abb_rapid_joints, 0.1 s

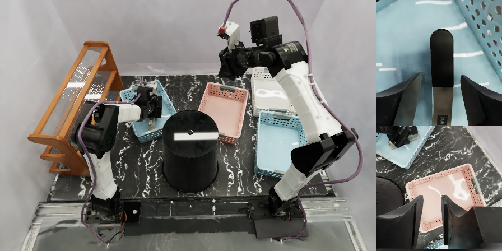R joints 20 94 114 -56 -23 -23, 375 -105 365, 56 62 -54, 79 -61 12, 27. L joints -16 111 63 6 -6 -6, 464 188 38, 73 -9 -67, -12 -99 0, 54. Camera -199 21 864, 57 0 -82, -2 -100 -1
T_ROB_R: MoveAbsJ [19.8,94.0,114.4,-55.8,-22.9,-23.1], vmax, fine, tool0;
T_ROB_R: g_MoveTo 26.8;
T_ROB_L: MoveAbsJ [-16.5,111.5,62.7,5.8,-5.7,-6.0], vmax, fine, tool0;
T_ROB_L: g_MoveTo 54.2;

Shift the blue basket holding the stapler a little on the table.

T_ROB_R: g_MoveTo 26.2;
T_ROB_L: MoveAbsJ [-16.5,105.2,67.0,-3.9,-5.7,-6.0], vmax, fine, tool0;
T_ROB_L: g_MoveTo 55.0;
